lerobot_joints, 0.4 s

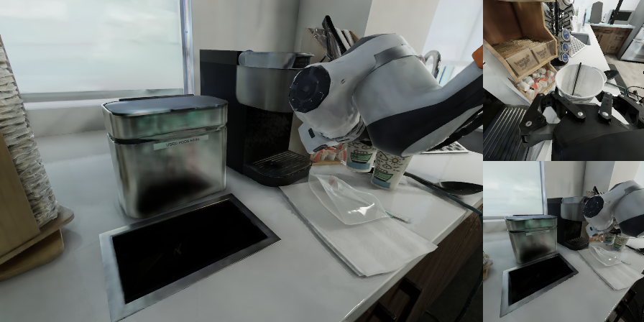R joints 43 19 -34 -123 -64 115 -46, 568 -106 129, 15 -89 -44, -99 -17 1, 81. Camera 284 482 320, 73 -53 -42, -57 -82 5
{"j1.pos": 43.1, "j2.pos": 19.0, "j3.pos": -33.9, "j4.pos": -123.1, "j5.pos": -64.1, "j6.pos": 115.4, "j7.pos": -46.5, "grip.pos": 92}

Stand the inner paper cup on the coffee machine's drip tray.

{"j1.pos": 43.7, "j2.pos": 17.5, "j3.pos": -34.2, "j4.pos": -125.0, "j5.pos": -68.7, "j6.pos": 118.4, "j7.pos": -46.2, "grip.pos": 92}
